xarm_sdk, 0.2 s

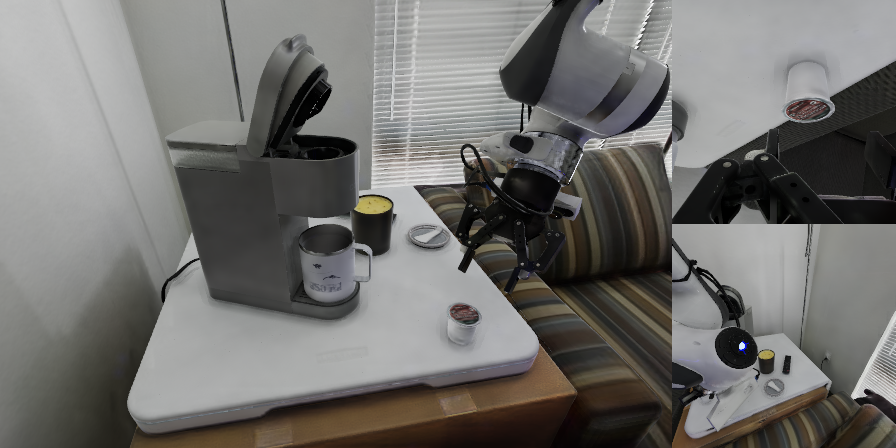R 486 52 94, -2 66 -75, -100 -4 0, 66. Camera 325 479 434, 65 -57 -51, -67 -74 -4
arm.set_servo_cartesian([486.0, 52.2, 93.5, -179.9, 41.2, -87.9])
arm.set_gripper_position(636)

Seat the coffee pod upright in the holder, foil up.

arm.set_servo_cartesian([488.9, 58.6, 83.3, -180.1, 41.2, -88.3])
arm.set_gripper_position(639)
